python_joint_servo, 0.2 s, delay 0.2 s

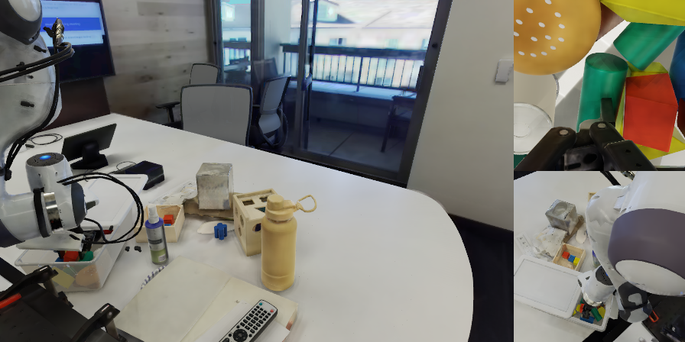R joints 30 51 -6 -140 -37 207 25, 345 267 49, 8 26 -96, -60 78 17, 49. Camera 7 -536 648, 78 45 -44, 50 -87 -1
arm.servo_j([0.525, 0.894, -0.101, -2.441, -0.642, 3.617, 0.429])
arm.gripper.move(0.049)

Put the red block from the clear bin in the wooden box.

arm.servo_j([0.544, 0.892, -0.107, -2.447, -0.621, 3.620, 0.424])
arm.gripper.move(0.000)
